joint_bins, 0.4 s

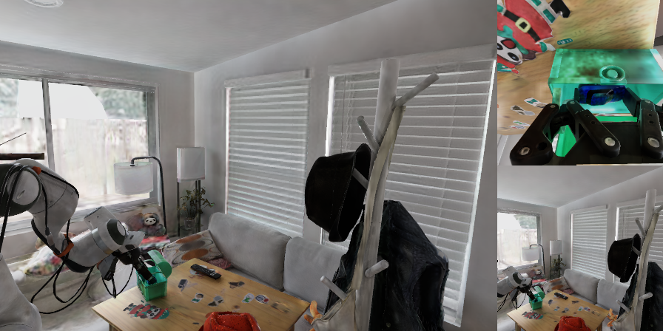R joints -15 -15 50 -146 -34 155 78, 455 266 57, 52 -12 -84, 20 98 -2, 63. Camera -58 -730 650, 72 68 -14, 69 -72 3

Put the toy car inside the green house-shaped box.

124 132 130 130 123 128 131 66
